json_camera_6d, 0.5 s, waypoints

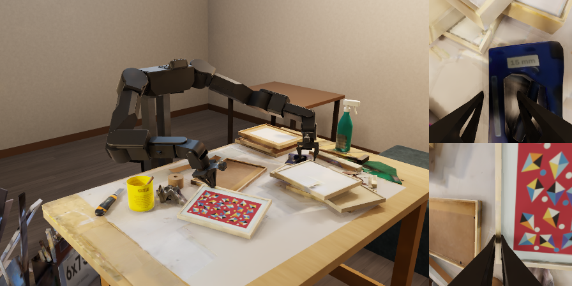R -8 169 1689, 39 82 41, -44 56 -70, 9. L 451 89 2032, -8 98 -17, -95 -3 30, 59. Camera 806, 0 -94 -34
{"right": {"position": [-0.008, 0.169, 1.689], "rotation": [0.810, -0.090, -0.580, -0.440, 0.561, -0.702], "gripper": 0.009}, "left": {"position": [0.451, 0.089, 2.032], "rotation": [-0.286, -0.190, -0.939, -0.955, -0.028, 0.297], "gripper": 0.059}}

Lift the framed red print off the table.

{"right": {"position": [-0.007, 0.170, 1.688], "rotation": [0.809, -0.090, -0.581, -0.442, 0.559, -0.701], "gripper": 0.000}, "left": {"position": [0.452, 0.097, 2.035], "rotation": [-0.293, -0.193, -0.936, -0.954, -0.013, 0.301], "gripper": 0.061}}
